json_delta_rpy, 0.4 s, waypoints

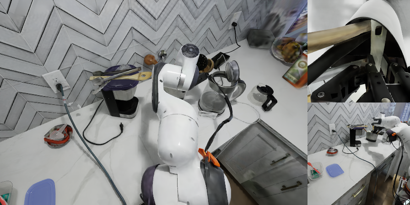R 651 -605 135, 33 -29 -90, 19 95 -24, 18. Camera 230 -74 761, 48 -40 -78, -64 -77 0

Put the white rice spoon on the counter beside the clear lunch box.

{"arm": {"position": {"x": 5.9, "y": 3.6, "z": 48.2}, "rotation": {"roll": -0.5, "pitch": -3.0, "yaw": -0.2}, "grip": 0.00}}
